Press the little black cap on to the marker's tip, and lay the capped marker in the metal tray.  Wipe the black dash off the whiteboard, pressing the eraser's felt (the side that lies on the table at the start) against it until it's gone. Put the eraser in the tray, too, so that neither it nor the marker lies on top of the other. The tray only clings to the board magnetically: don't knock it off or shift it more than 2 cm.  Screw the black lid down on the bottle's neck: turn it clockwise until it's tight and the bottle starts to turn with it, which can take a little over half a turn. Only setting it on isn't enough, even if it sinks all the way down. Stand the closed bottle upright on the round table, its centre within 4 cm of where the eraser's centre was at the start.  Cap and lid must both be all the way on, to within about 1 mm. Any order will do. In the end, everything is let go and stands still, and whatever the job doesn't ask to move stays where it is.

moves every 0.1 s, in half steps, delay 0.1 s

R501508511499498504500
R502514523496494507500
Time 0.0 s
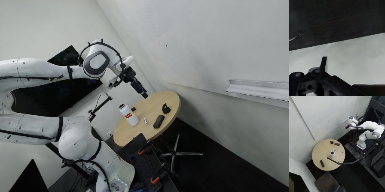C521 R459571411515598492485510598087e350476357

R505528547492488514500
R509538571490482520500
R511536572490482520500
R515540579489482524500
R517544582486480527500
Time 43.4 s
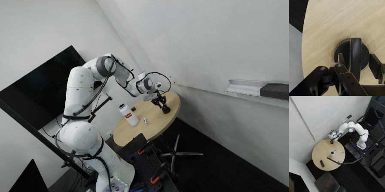C521 R452651508499600498410500544042e422510424

R511518520
R508518517
R505514512
R502508507
R501500504
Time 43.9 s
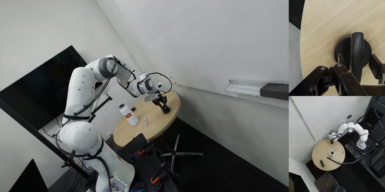C521 R453654510500600499410500544042e423512425

R502496501
R501494498
R499496496
R497496495
R497496495
R497496495
R497496495
R497496495
R497496495
R497496495
R497496495
R497496495
R497496495
R499496496
R499498496
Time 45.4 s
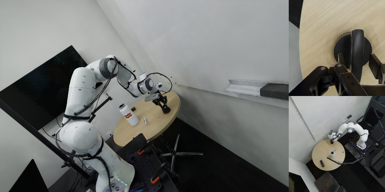C521 R453653511500600500410500544042e423513426

R499498496
hold
hold
hold
hold
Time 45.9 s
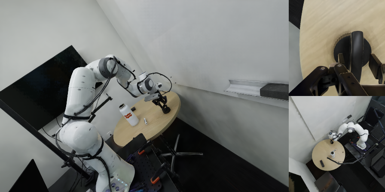C521 R453653510500600500410500544042e423512425

R502500501500500500460
R502500501500500500460
R502500501500500500460
R500500500500500500470
R500500500500500500479
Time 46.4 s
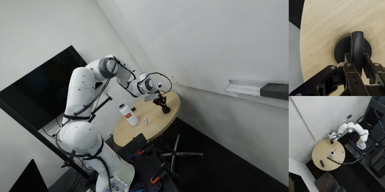C521 R453653510500600499410500544019e423512425

R500500500500500500483
R500500500500500500483
R500500500500500500483
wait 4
R499488502
R499474502
R495446505499492498490
R490422507499484498490
R477410514495470495490
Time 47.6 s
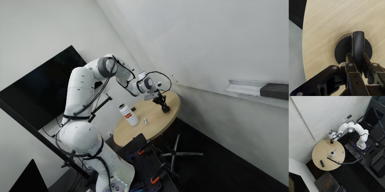C521 R454649511501600499410501543017e422510425

R467406520494460492490
R461410522493452490490
R458418525493446490490
R458424525493444490490
R461426527493444488490
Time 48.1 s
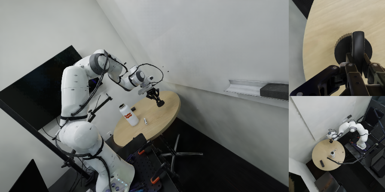C521 R449633515508600496402508519017e416502422

R463426527493444488490
R465424530493444488490
R464424532491442489490
R464422533491442489490
R465422536491442489490
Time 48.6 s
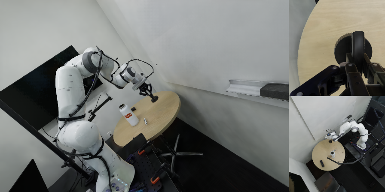C521 R442618520518598495403517485017e410496420

R466422540493444490490
R467422543493444488490
R467422543493444488490
R465424542491442489490
R465424542491442489490
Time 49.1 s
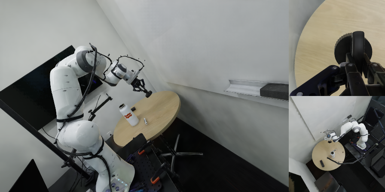C521 R434602525528596498417524449017e404491417

R458432540492442492490
R450438536493442496490
R434456527491444502490
R424470520490444506490
R413484513489444509490
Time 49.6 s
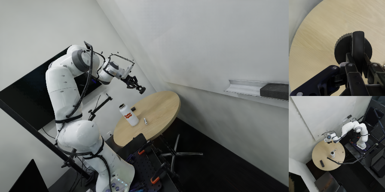C521 R426592530532595503438523425017e401488415

R405492507490442514490
R402494502489444518490
R401494499490444520490
R403492498490444520490
R403490498490444520490
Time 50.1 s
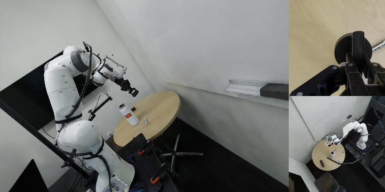C521 R406590531524597506470513405017e399487414

R401490499490444520490
R401490499490444520490
R401488499490444520490
R400488501490446520490
R401490504490446522490
